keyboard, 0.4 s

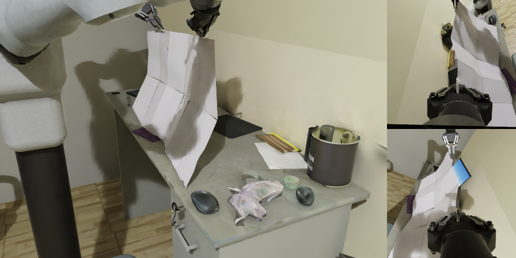R 25 117 1049, -1 56 83, 78 -51 36, 9. L -124 124 1363, 63 73 -26, -77 54 -35, 9. Camera 516, 0 37 93, 100 1 0

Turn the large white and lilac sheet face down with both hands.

R> d71 f70 w30 k3 e1 j6 x9 L> d75 f70 w32 k3 e1 j6 x9
